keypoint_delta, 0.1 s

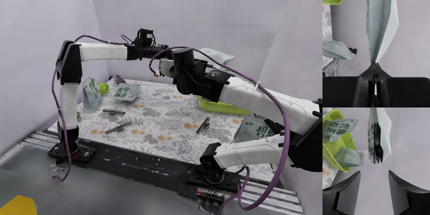R 146 225 573, 22 10 97, 14 -99 7, 48. L 96 226 722, 97 17 16, 16 -98 12, 0. Camera 576, 0 57 82, 100 1 0

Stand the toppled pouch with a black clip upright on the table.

R502491491516509491518519496 L495504504496526503495517501
